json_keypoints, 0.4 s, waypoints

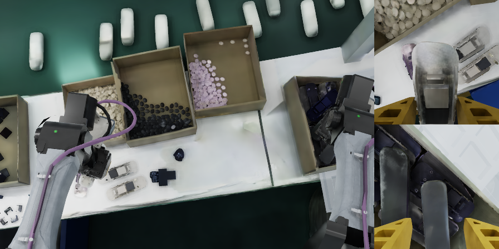R 305 -425 112, 5 -31 -95, -75 -64 17, 43. L 331 144 113, -2 1 -100, -46 -89 0, 31. Camera 149 -44 1107, 23 -4 -97, -15 -99 0
{"right": {"points": [298.6, -387.5, 226.0, 328.3, -404.7, 106.9, 281.0, -444.7, 117.4]}, "left": {"points": [333.3, 142.6, 233.4, 318.9, 121.0, 113.5, 342.2, 166.5, 113.4]}}

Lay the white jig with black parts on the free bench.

{"right": {"points": [294.5, -388.5, 253.7, 325.7, -406.3, 134.9, 278.1, -446.4, 145.2]}, "left": {"points": [333.0, 204.2, 259.5, 324.8, 186.6, 139.4, 339.0, 223.9, 139.6]}}
